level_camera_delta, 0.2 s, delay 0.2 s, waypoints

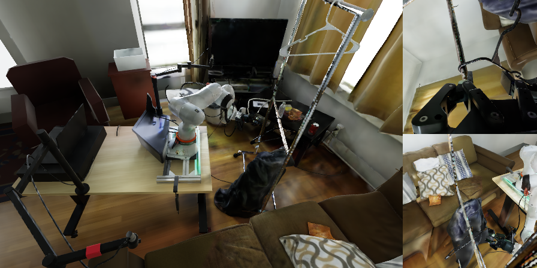R 489 1005 1250, 71 -24 -66, 41 90 12, 45. Camera 1342, 0 67 74, 100 0 0

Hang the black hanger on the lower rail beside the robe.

R492478520500501500499
